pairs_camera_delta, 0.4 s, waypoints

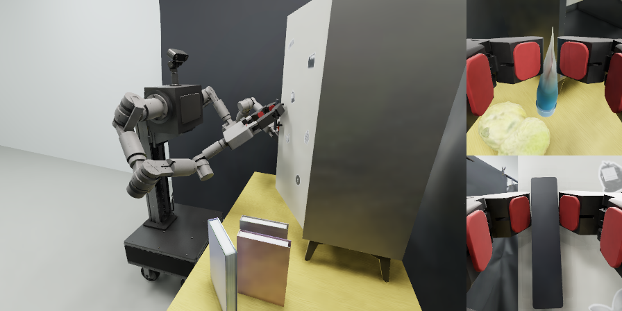R 209 -221 1023, 84 -54 -9, 13 35 -93, 18. L 357 -48 1238, 51 67 -54, -84 26 -48, 2. Base. Head 0 34. Camera 707, 0 -94 -34

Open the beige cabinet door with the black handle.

R: position x=-50 y=+9 z=-12 rotation rx=-0.1 ry=-9.3 rz=-2.7 grip=-5 | L: position x=+37 y=-94 z=+40 rotation rx=+0.3 ry=-17.3 rz=-6.5 grip=-2 | head pan=+0.0 tilt=-0.1
